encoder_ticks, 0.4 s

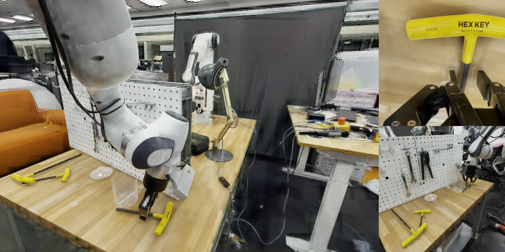R joints -51 45 31 -120 -17 146 -121, 501 -120 20, -10 27 -96, -95 -32 0, 32. Camera 141 -476 473, 83 47 -31, 50 -87 2
1462,2562,2400,683,1859,3712,671,32

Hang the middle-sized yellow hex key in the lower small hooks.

1483,2562,2380,682,1858,3734,685,0
